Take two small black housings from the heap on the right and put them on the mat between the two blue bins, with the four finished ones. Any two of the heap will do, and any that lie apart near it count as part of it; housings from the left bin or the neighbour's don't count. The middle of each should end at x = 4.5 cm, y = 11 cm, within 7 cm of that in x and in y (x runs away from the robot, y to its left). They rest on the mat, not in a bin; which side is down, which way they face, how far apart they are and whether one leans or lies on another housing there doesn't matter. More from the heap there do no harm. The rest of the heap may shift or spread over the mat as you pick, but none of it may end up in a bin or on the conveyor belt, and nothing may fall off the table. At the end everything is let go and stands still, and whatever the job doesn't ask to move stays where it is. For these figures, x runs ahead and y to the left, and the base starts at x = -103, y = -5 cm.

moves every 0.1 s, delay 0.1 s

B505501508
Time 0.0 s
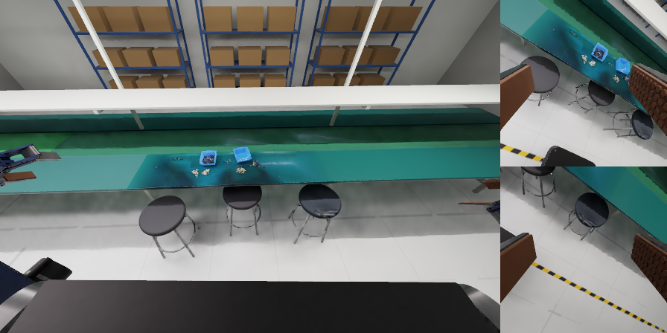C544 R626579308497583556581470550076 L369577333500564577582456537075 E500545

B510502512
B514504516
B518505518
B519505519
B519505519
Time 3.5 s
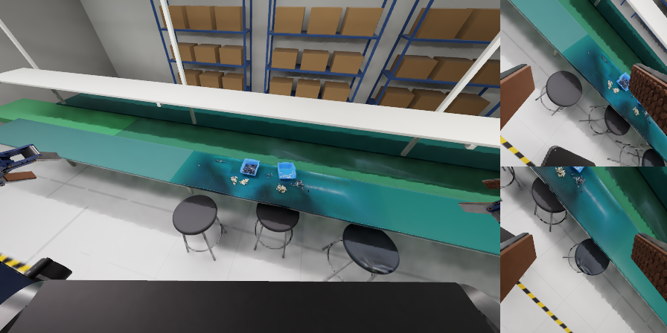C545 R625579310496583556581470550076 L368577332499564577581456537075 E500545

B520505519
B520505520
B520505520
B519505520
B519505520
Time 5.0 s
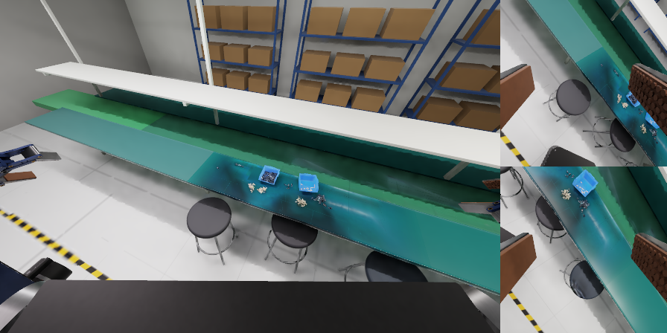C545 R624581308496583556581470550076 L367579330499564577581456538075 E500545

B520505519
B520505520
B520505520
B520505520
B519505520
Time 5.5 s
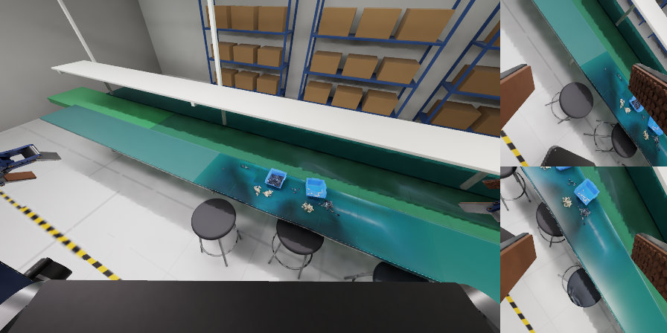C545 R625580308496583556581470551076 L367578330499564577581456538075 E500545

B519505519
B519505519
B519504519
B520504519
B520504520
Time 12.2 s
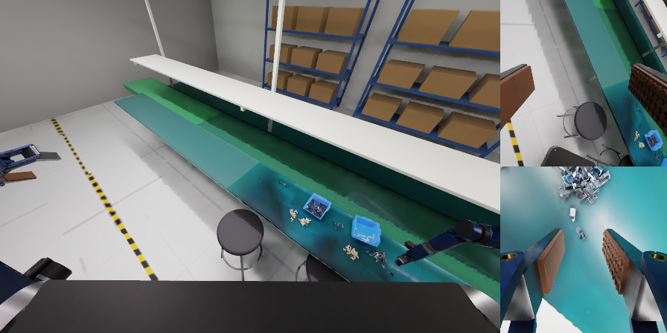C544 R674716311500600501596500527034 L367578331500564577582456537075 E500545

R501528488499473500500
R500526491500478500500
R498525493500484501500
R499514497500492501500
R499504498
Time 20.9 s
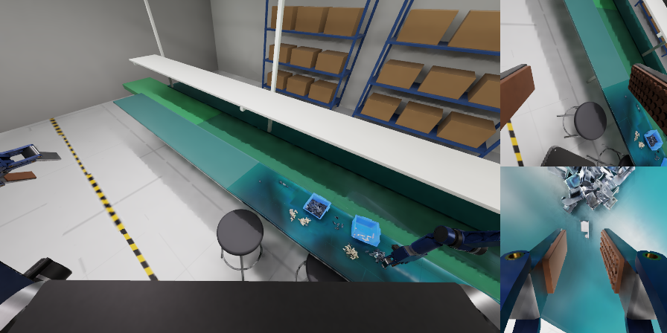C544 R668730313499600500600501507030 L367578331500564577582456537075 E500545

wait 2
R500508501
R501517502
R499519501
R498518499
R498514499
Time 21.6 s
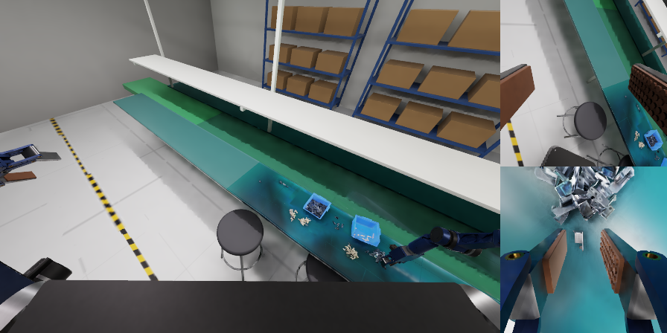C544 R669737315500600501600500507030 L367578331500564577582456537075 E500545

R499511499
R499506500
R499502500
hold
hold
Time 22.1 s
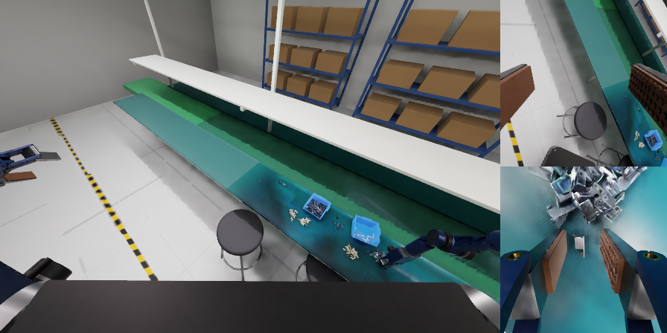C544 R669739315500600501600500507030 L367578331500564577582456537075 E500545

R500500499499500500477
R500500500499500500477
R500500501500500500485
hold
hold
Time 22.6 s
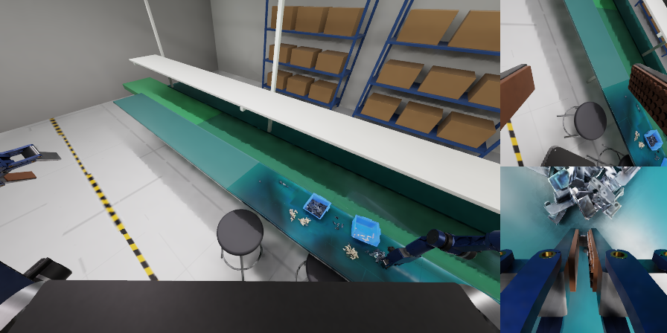C544 R669739314500600500600500506007 L367578331500564577582456537075 E500545

hold
R500491500
R500481500
R500473500
R502468501
R503480501
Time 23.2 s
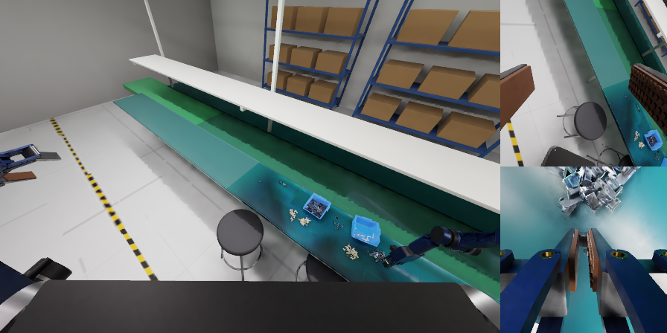C544 R668732314499600499600501506007 L367578331500564577582456537075 E500545

R503494501
hold
hold
hold
R488500508500497500500
R476500516501495500500
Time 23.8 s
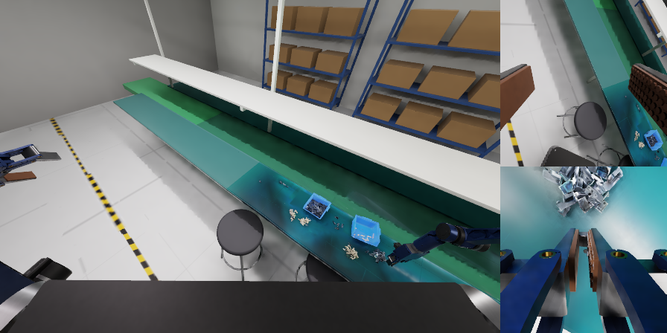C544 R668728315501600500600499508007 L368578332500564577582456537075 E500545

R462500526502487499500
R453500531503480498500
R449499535503476498500
R450500535503475498500
R454500537504475498500
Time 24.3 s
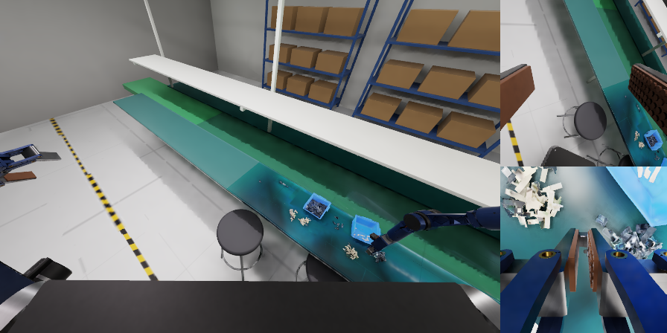C544 R649728329503600504593496537007 L367578331500564577582456537075 E500545

R458500539504474498500
R464500543503474498500
R468501546503476498500
R473501546503479499500
R477502544502481499500
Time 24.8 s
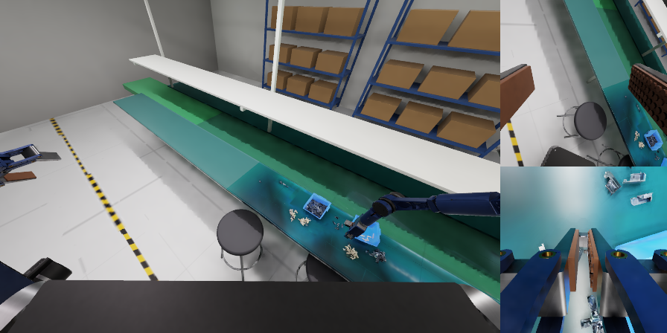C544 R630728351504599511565489575007 L367578331500564577582456537075 E500545

R482504540502485499500
R483506536502488499500
R486510529501492499500
R487514524501495500500
R491516516
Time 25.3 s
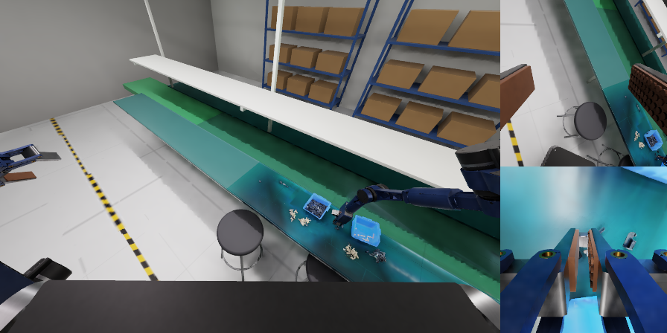C543 R622731369503599515545485588007 L367578331500564577582456537075 E500545

R494517509
R497515504
R497512500
R498507499
R499502499
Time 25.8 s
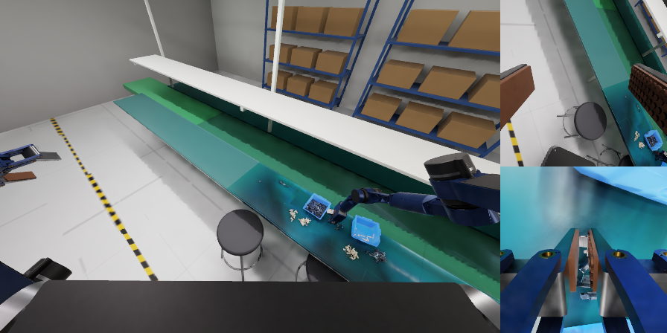C543 R620738374502599516544485589007 L367578331500564577582456537075 E500545

hold
hold
hold
R501500500500500500519
R500500500500500500519
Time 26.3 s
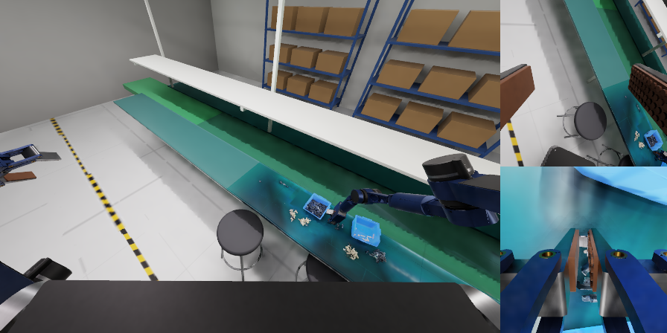C543 R620738374502599516544485588009 L367578331500564577582456537075 E500545

R500500500500500500514
hold
hold
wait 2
R500491500
R500483500
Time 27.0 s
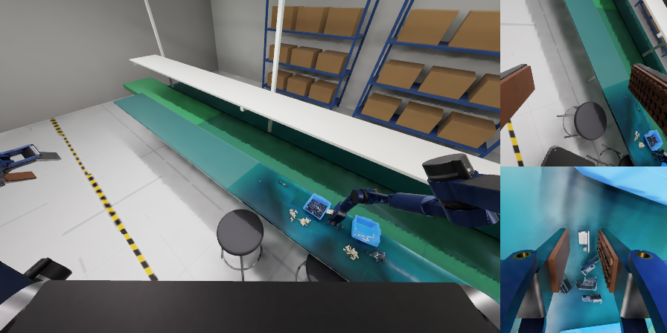C543 R619738373502599515544485589025 L367578331500564577582456537075 E500545

R505471500
R505463498
R511456496
R515453492
R516460493
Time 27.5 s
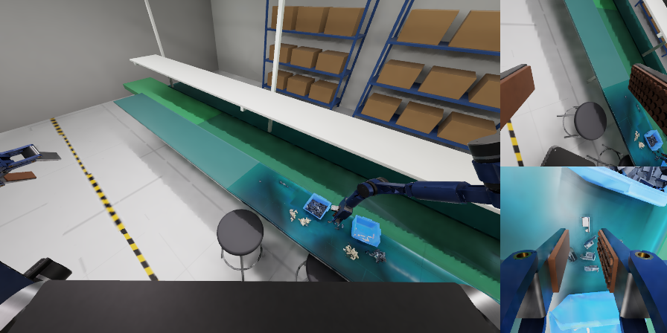C543 R621721370502599515544486589025 L367578331500564577582456537075 E500545

R514469494
R507485496
R503496500
hold
hold
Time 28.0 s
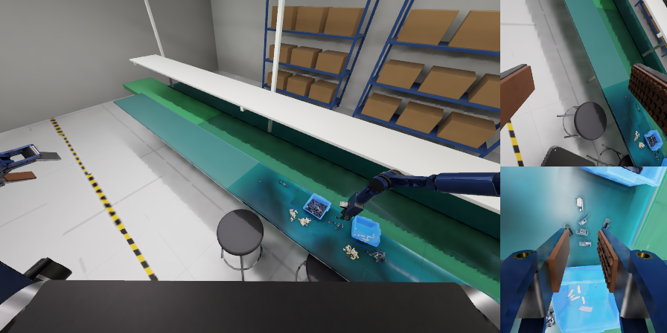C544 R626711368502599516544485588025 L367578331500564577582456537075 E500545

hold
hold
hold
hold
hold
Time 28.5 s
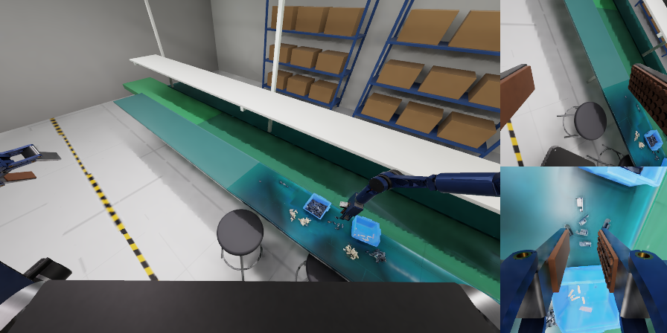C544 R626711368502599516544485588025 L367578331500564577582456537075 E500545

hold
hold
hold
hold
hold
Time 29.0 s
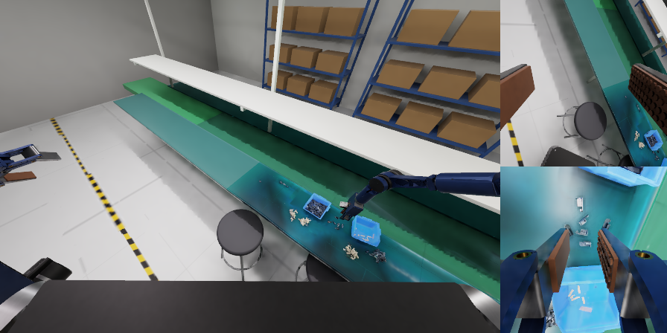C544 R626711368502599516544485588025 L367578331500564577582456537075 E500545

hold
hold
hold
hold
hold
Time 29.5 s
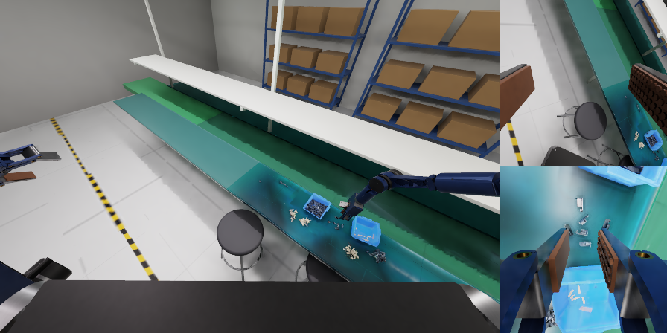C544 R626711368502599516544485588025 L367578331500564577582456537075 E500545

done
